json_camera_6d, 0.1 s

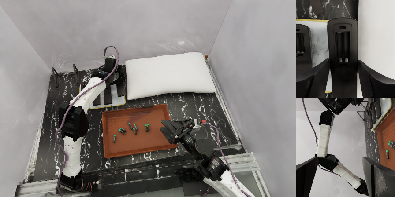R 74 119 732, -57 -69 44, 2 53 85, 82. L -180 -117 1012, 4 -23 97, 97 -23 -10, 49. Camera 917, -1 -52 -85
{"right": {"position": [0.074, 0.119, 0.732], "rotation": [0.819, -0.495, 0.290, 0.019, 0.529, 0.849], "gripper": 0.082}, "left": {"position": [-0.180, -0.117, 1.012], "rotation": [-0.244, -0.946, -0.212, 0.969, -0.229, -0.097], "gripper": 0.049}}

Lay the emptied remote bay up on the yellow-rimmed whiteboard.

{"right": {"position": [0.074, 0.119, 0.732], "rotation": [0.819, -0.496, 0.290, 0.019, 0.529, 0.849], "gripper": 0.082}, "left": {"position": [-0.199, -0.096, 1.047], "rotation": [-0.117, -0.983, -0.140, 0.990, -0.126, 0.058], "gripper": 0.006}}
